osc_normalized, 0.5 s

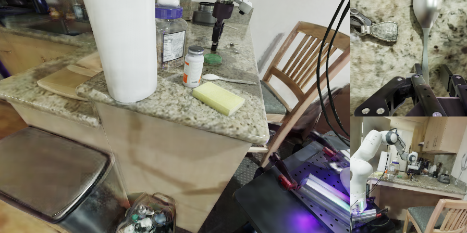R 666 54 13, 1 0 -100, -66 75 -1, 32. Camera 100 571 238, 64 -38 -66, -47 -88 6

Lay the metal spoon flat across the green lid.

[-0.032, 0.030, -0.052, 0.003, -0.020, -0.046, 1.00]
